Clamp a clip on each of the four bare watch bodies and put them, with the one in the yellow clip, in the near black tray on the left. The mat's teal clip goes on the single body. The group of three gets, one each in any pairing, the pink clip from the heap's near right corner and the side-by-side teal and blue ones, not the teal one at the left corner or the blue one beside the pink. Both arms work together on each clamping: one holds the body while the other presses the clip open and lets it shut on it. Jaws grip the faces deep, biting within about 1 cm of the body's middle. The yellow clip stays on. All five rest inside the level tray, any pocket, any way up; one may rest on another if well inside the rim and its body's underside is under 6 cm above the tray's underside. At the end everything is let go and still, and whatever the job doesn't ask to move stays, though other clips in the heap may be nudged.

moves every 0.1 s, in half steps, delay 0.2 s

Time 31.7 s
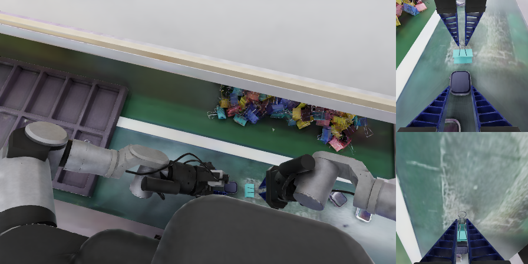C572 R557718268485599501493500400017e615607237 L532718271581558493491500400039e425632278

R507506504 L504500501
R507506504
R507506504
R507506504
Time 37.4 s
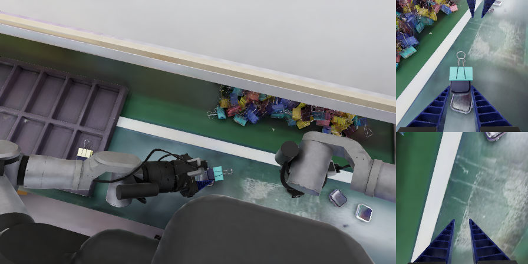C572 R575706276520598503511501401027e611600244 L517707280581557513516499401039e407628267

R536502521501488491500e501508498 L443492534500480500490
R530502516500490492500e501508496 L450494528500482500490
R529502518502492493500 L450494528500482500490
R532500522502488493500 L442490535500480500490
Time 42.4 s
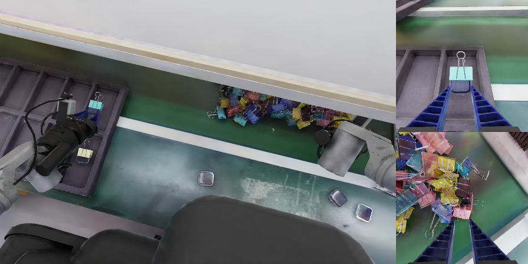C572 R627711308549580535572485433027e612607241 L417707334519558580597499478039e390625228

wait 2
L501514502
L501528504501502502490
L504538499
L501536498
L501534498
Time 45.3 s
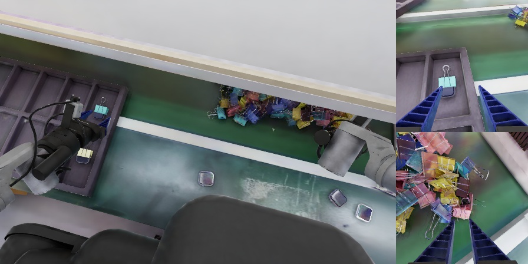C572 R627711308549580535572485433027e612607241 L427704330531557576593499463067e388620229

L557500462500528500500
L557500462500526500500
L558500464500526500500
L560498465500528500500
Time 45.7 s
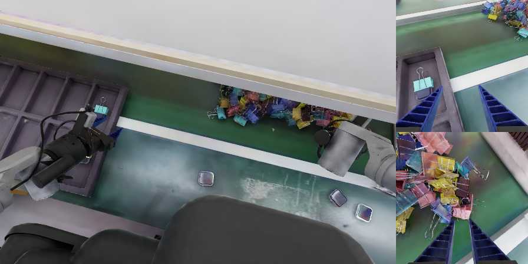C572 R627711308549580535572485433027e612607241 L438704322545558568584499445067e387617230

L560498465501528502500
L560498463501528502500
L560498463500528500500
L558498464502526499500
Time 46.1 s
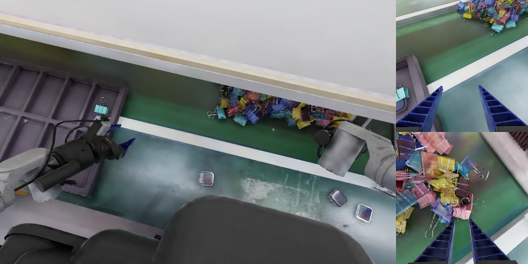C572 R627711308549580535572485433027e612607241 L449704315556558560573500432067e386615233

L558498464502526499500
L558498464500528500500
L558500465500528500500
L560500463500528500500
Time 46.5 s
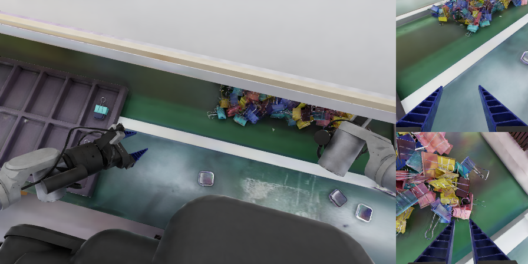C572 R627711308549580535572485433027e612607241 L461704307566557548559499419067e386614237

L559502461500528500500
L558502464502526499500
L558506464500526500500
L558506464500528500500
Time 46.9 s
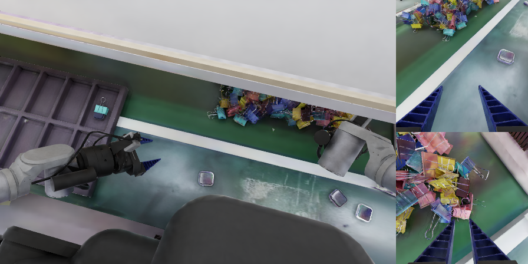C572 R627711308549580535572485433027e612607241 L473705300574558534542499409067e388614246

L558508465502528501500
L557512466501526502500
L556514464500526500500
L551514468502524499500
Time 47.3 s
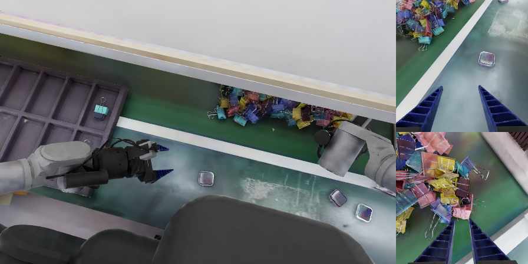C572 R627711308549580535572485433027e612607241 L487706291580558517521499402067e392615256

L532508480500514500500
L527506486500512500500
L528508483502514499500
L530508482502514499500
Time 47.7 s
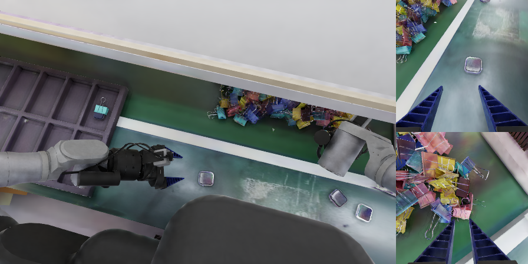C572 R627711308549580535572485433027e612607241 L496709285581558506507499400067e397617263

L521508485500512500500e520502525
L512504492500506500500
L511504495501504502500
L512504492500506500500
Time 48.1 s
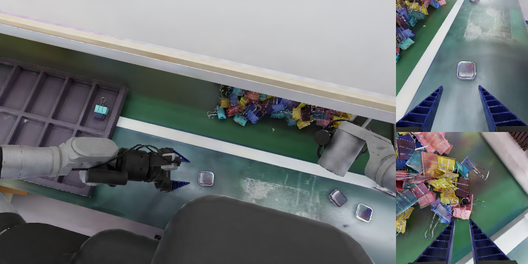C572 R627711308549580535572485433027e612607241 L500710282582557499499500400067e401619268

L515502493500508500500
L511504495500506500500
L513502494502506499500
L512504492
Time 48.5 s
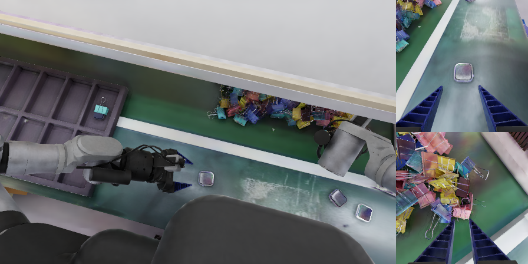C572 R627711308549580535572485433027e612607241 L502711281582558496496499400067e403619270

L507502496
hold
hold
hold
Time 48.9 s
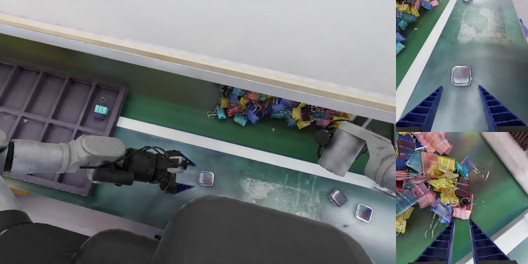C572 R627711308549580535572485433027e611607242 L505711279582557494493499400067e405620271

R512506505502498499500 L502506501
R522512512 L506512500
R534518515 L510520499500502500500
R535522519499498498500 L512524498
R531522513 L512522498
R524522509 L513518496
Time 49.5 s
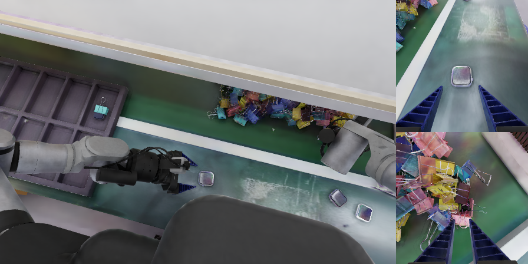C572 R631714311548580536574486434027e610609242 L506714280582557494492500400067e406622271

R517518507 L514516498
R512514505 L512514498
R509510503 L513512500
R507510502 L513512500
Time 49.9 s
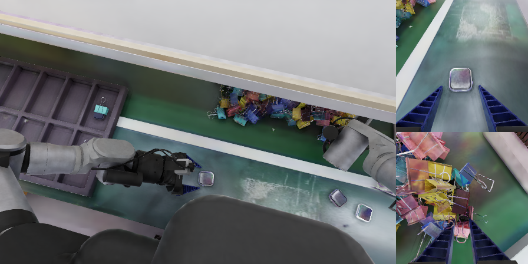C572 R635718313548580536574485434027e608613243 L509717279582557493492499400067e409625271

R504504501500500500473 L511508501
R502502499500500500473 L506506500
R501500498500500500484 L506506500
R501500498500500500484 L506506500
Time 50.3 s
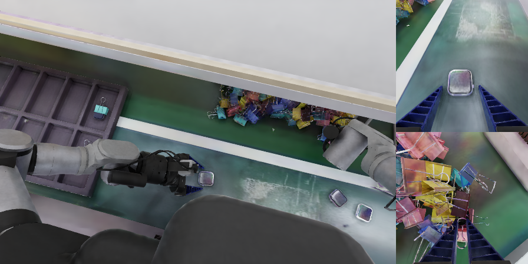C572 R636719314548580536574485434017e607614244 L512719279582557493492499400067e411628272

R494500494500500500484 L504504501500502500460
R486498488 L501502502500502500460
R475500480 L501500502500500500460
R467502474 L500500500500500500460
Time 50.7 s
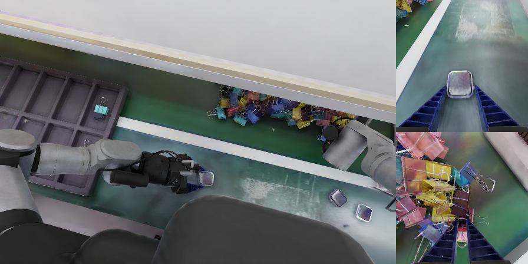C572 R635719313549579537574486434017e607614244 L512720279582557493492499400049e412628272

R467500473 L500490500500500500460
R464500471 L500480500500500500460
R465492473 L501470502
R467484474e514496483 L501464502
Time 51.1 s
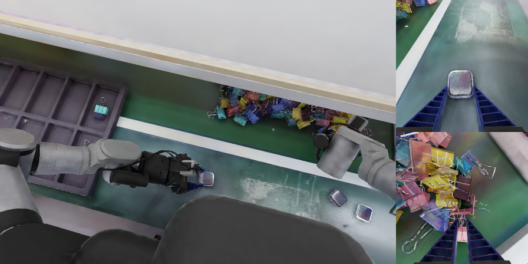C572 R629719308548579537573486434017e609612242 L513719278582557493491499400045e412627273

R481470485e516488485 L501470502
R488464495 L500482500
R494462502 L498488501
R494470502 L499490502
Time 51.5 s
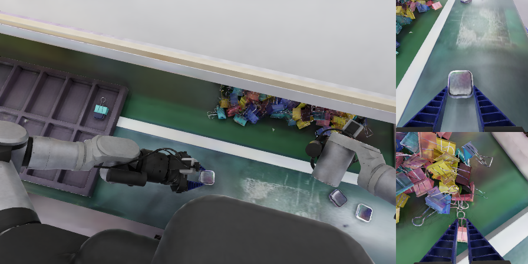C572 R624716304548580536574485434017e612611239 L513713279582557493491500400045e411623275

R496482501 L499494502
R498484501
R498484501
R499482502
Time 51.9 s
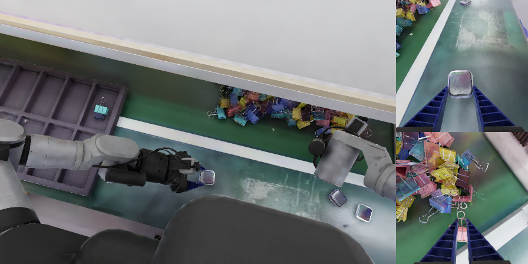C572 R623711303548580536574485434017e614607238 L513711278582557492491500400045e410622275

R499484502
R499482502
R498482501
R499488502
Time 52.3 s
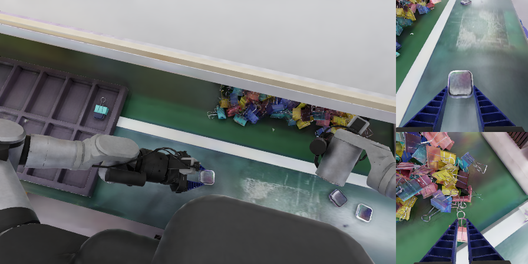C572 R623708303548580536574485434017e614606238 L513711279582557493491499400045e410621275

R499494502
hold
hold
hold
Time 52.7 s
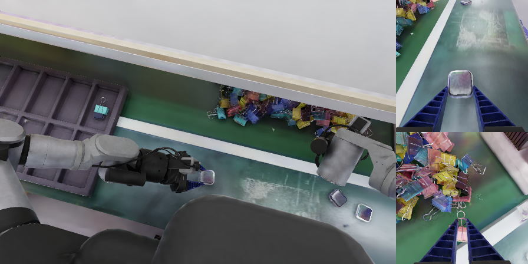C572 R622706303548580536574485434017e615604238 L513711279582557493491499400045e410621275

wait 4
R484500490499506502490
R467500481497510505490
R447502476498512507490
R439502471499514509490
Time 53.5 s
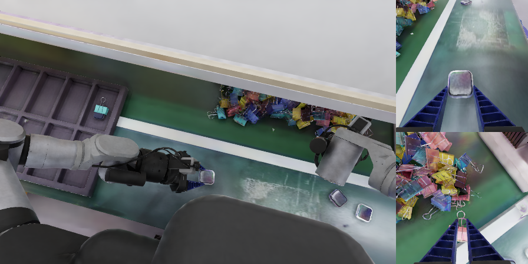C572 R622706302549580535572485432017e615604238 L512711279582557493491499400045e410621275

R434502468499514509490
R436502467497516509490
R434504468497516509490
R436502469499516509490
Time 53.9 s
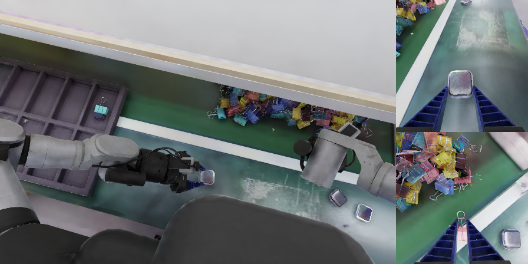C572 R609706295548583527564489424017e613606240 L512711279582557493491499400045e410621275

R433502466497516509490e487524506
R435502465497516509490e487528506
R433504466497516509490
R435502465497514509490
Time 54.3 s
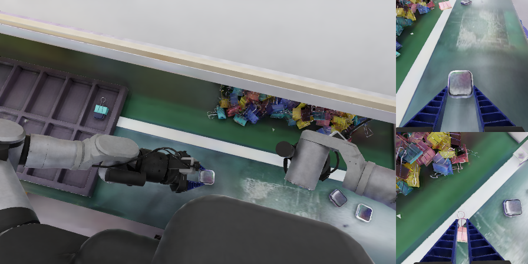C572 R598706289546586521555490417017e611608242 L512711279582557493491499400045e410621275

R436502467499514509490 L506500498
R436502467499516509490 L511500495
R435502465497516509490 L519500488
R435502465497516509490 L524502484
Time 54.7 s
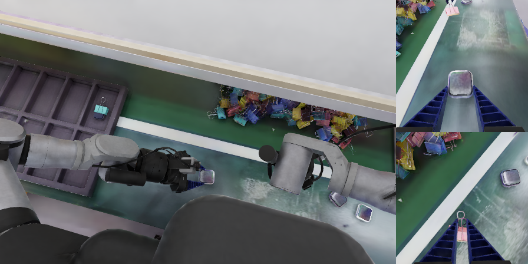C572 R585706282543589514545492411017e608612244 L512712279581558493492500400045e410621275

R435502465497516509490 L528502483
R435502465497516509490 L528502481
R438504467497516509490 L530502481
R440506468497516509490 L530504481
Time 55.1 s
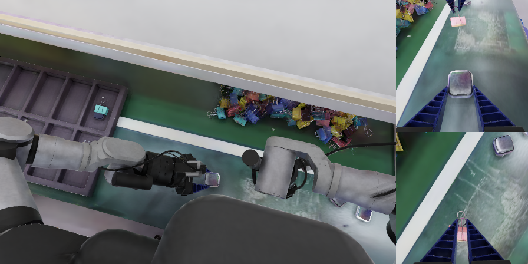C572 R570706274537593506532493405017e603617247 L517712276581558493492500400045e413623277

R458516477498514507490 L530504482
R474528485498514507490e489504505 L531506484
R489534493499512511490e505498496 L528506487
R499532498500508513490 L524508491
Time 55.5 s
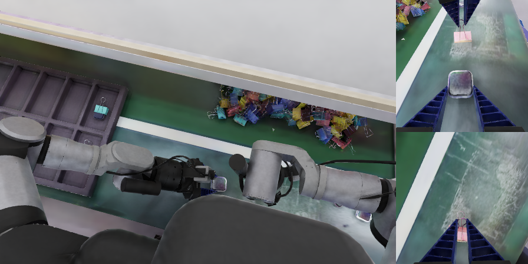C572 R560708269532595500521493402017e599621247 L523713273581558493492500400045e417626278

R503526497499506517490 L523510493
R501518498501502523490 L522510496
R501518498502500527490 L520512498
R503518497501500525490 L520512498
